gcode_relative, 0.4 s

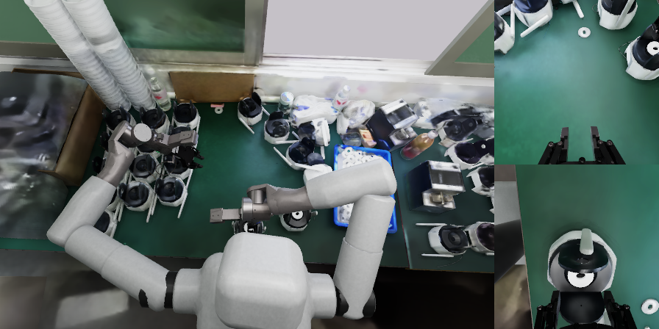R 220 10 138, -1 3 -100, 100 1 0, 55. L 439 214 205, -2 -67 -74, -100 3 0, 28. Camera 30 34 1145, 40 0 -92, 4 -100 2

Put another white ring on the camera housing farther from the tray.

T1 G91 G1 X32.6 Y-34.2 Z51.9 A4.9 B0.6 C4.7 S56.3
T2 G91 G1 X0.0 Y0.0 Z0.0 A0.0 B0.0 C0.0 S29.2
